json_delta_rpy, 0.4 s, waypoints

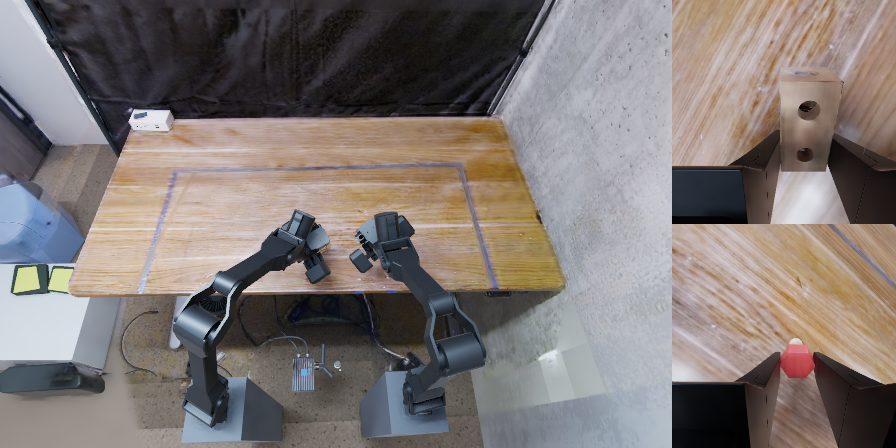R 419 -180 89, 68 6 -73, 48 -79 38, 21. L 405 3 54, 44 -34 -83, -84 -48 -25, 25. Camera -82 -25 980, 53 -4 -85, -4 -100 2

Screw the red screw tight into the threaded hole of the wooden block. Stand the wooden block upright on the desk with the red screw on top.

{"right": {"position": {"x": -22.4, "y": -28.8, "z": 31.3}, "rotation": {"roll": -14.6, "pitch": 23.6, "yaw": 15.3}, "grip": 0.12}, "left": {"position": {"x": -18.0, "y": -99.6, "z": 3.6}, "rotation": {"roll": -31.8, "pitch": -10.8, "yaw": 2.3}, "grip": 0.17}}
